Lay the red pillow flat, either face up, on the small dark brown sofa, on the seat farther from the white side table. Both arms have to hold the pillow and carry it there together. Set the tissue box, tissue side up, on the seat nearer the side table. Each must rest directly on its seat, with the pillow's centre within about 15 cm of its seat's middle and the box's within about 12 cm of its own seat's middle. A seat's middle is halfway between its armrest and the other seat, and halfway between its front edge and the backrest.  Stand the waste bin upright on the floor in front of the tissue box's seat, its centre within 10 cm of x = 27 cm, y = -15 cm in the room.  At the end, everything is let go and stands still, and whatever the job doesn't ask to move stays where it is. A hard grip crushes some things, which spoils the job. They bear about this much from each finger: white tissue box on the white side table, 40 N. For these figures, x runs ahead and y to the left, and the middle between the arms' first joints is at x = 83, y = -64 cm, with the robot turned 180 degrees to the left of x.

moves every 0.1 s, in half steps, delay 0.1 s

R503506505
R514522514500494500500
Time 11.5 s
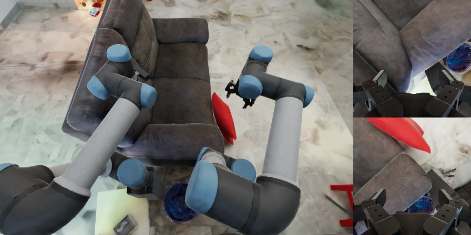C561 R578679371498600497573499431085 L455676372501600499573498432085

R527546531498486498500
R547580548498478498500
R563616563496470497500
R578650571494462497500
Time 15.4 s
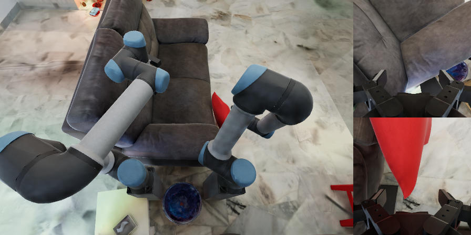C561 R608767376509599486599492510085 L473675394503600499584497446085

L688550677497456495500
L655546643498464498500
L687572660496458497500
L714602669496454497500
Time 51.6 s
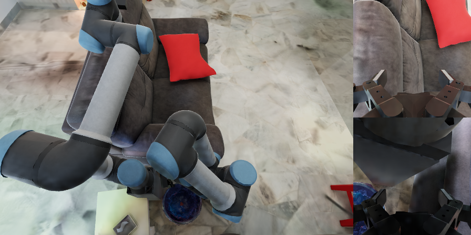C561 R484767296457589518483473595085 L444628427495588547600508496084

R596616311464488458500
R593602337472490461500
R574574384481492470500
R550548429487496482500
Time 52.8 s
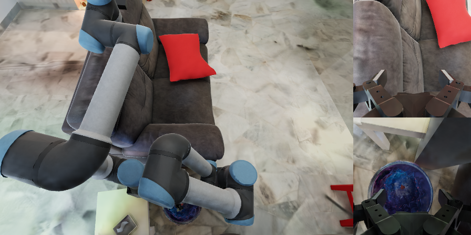C561 R498783270476597501474493596085 L444628427495588547600508496084

R494528487493508495500
R491558468484516487500
R490592448476528476500
R490624425469538465500
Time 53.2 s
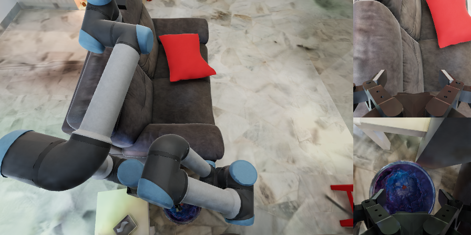C561 R497787268479598498478497598085 L444628427495588547600508496084

R495648408467548456500
R501662393466556446500
R508666386469562440500
R515662383476564435500
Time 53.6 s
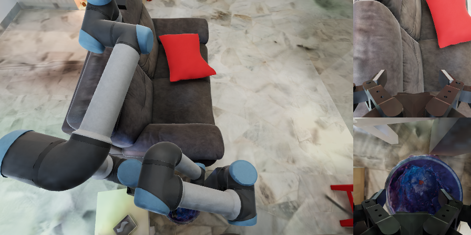C561 R496805257496599486500514599085 L444628427495588547600508496084

R520650388482562436500
R525630397488556439500
R524606413492548448500
R521578434497536459500
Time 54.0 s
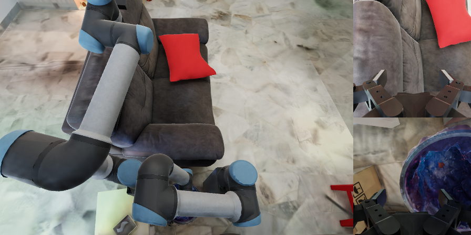C561 R498823244518596477528517594085 L444628427495588547600508496084

R515550456498524473500
R510528475499514484500
R506514487499506492500
R503506492
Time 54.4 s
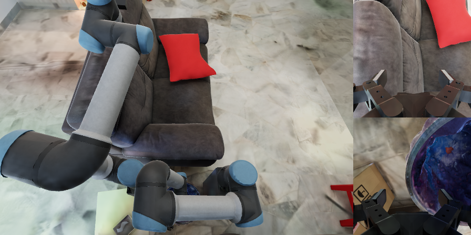C561 R500828240526593475539514591085 L444628427495588547600508496084

R503502496
hold
hold
hold
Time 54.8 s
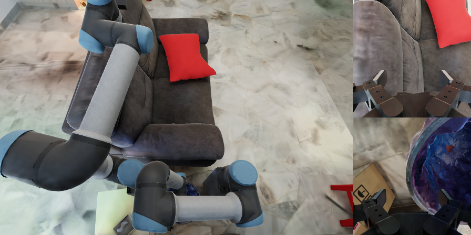C561 R500829239526593474540514591085 L444628427495588547600508496084

hold
R503512496511496498493
R505522495521492493493
R505530493528488490493
R508536491534486487485
R508540491538484488489
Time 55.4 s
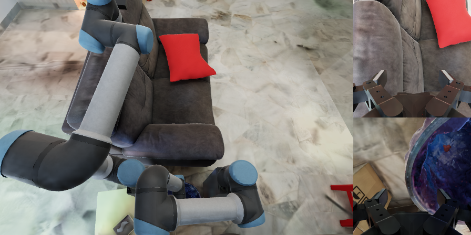C561 R501831238530594483537505593078 L444628427495588547600508496084

R508542489539484486492
R507544493532486489488
R507546495526490492493
R507546497519492495495
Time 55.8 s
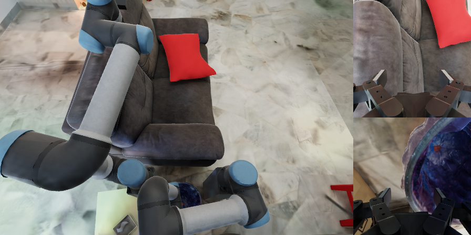C561 R502837237536593499531490595069 L444628427495588547600508496084

R507548497515494496500
R507548497513494496500
R506548499513496496500
R506548499511496496500
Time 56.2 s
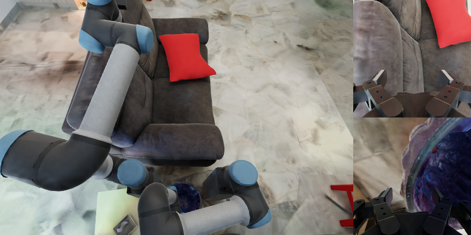C561 R503842236537593505528484595065 L444628427495588547600508496084

R504542499509496497500
R504534501506498499500
R502528500
R502520502504498501460
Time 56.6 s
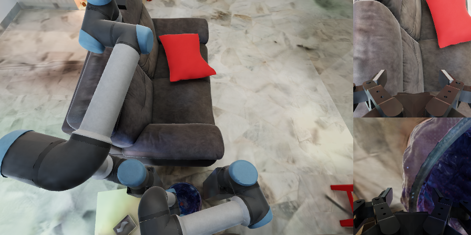C561 R504847236538592508527480594065 L444628427495588547600508496084

R500512502502500500460
R500508502502500500460
R498504502
R498502502500500500460
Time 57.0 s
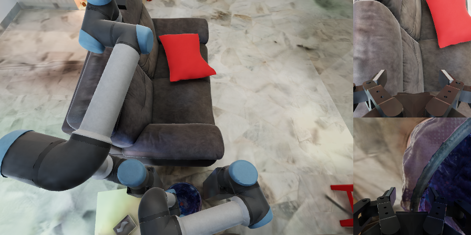C561 R504849236538592509526479594040 L444628427495588547600508496084

R498500502500500500460
R498500502500500500475
R498500502500500500475
R500500502500500500482
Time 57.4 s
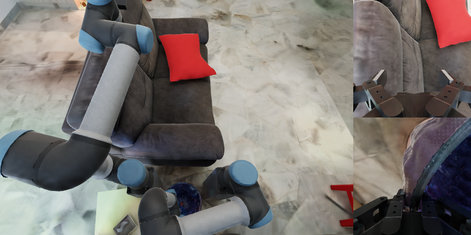C561 R504849236538592509526479594009 L444628427495588547600508496084

R500500500500500500491
R500500500500500500491
R500500500500500500491
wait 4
R499488506500504500491
R498478510500506500491
R498466514500510500491
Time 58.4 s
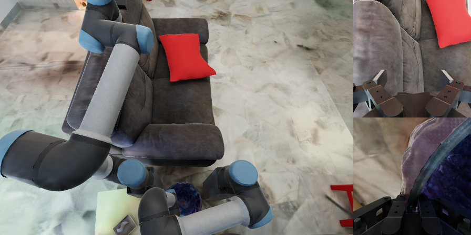C561 R504849237538592509527479594009 L444628427495588547600508496084

R495458515500512500491
R495454515500514500491
R495452517500514500491
R495450517500516500491
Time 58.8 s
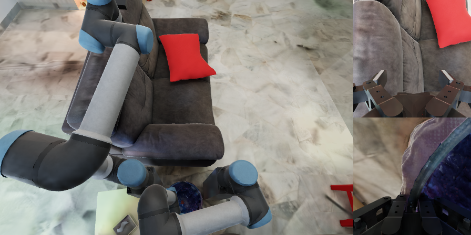C561 R504845238539592508531479593009 L444628427495588547600508496084

R496460513500512500491
R497470508500508500491
R497480504
R498488502
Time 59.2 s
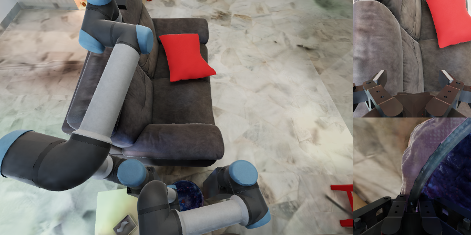C561 R504840240540592506535479591009 L444628427495588547600508496084

R496492499
R496494499
R496494497
R498496498
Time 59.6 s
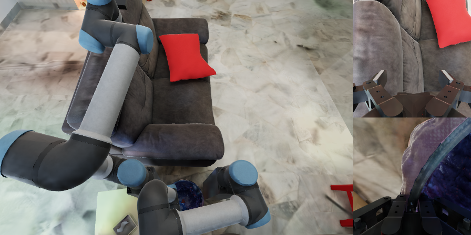C561 R503839241540592506536479591009 L444628427495588547600508496084

hold
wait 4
R500494510
R501486520500500498491
R501480529
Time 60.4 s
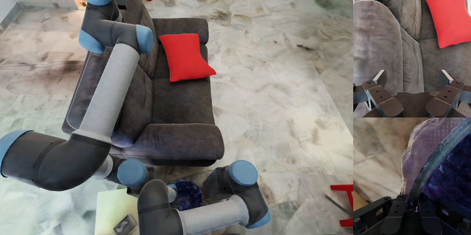C561 R503839241540592506536479591009 L444628427495588547600508496084

R500476536500502498491
R502472539
R501472541500502498491
R501470543
